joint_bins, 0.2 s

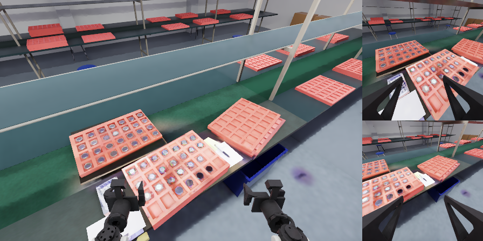R joints 30 -3 -3 126 -4 -27 1, 451 -246 329, 93 0 -36, 0 -100 -1, 90. L joints -30 2 3 -126 5 26 -1, 453 250 337, 94 2 -33, 3 -100 2, 89. Torso joints -55. Base. Camera 157 60 948, 74 -1 -68, -1 -100 1

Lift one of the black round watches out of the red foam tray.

128 128 128 128 128 128 128 253 128 128 128 128 128 128 128 252 128 132 122 131
